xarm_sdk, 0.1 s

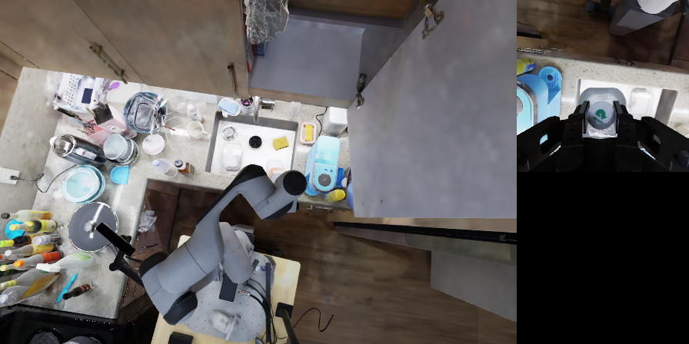R 291 -146 483, 5 5 -100, -19 98 4, 28. Camera 162 -82 1532, 17 4 -99, 21 -98 0
arm.set_servo_cartesian([290.7, -146.1, 483.1, 177.8, 3.2, -168.9])
arm.set_gripper_position(277)

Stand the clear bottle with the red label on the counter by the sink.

arm.set_servo_cartesian([311.5, -152.8, 441.5, 178.9, -7.9, -172.5])
arm.set_gripper_position(1)
